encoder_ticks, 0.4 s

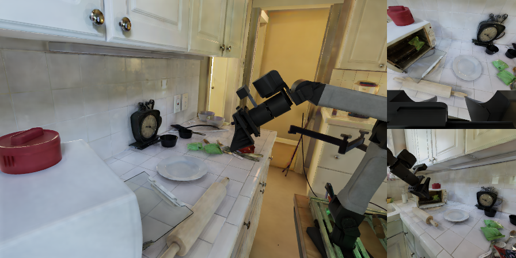R joints -16 78 86 -47 1 0, 348 -100 203, 75 -23 -62, -28 -96 1, 74. Camera 492 520 450, -1 -95 -31, -100 0 6
1871,2936,3031,1515,2058,2046,74

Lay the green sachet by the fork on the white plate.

1785,2962,2969,1589,2092,2056,74
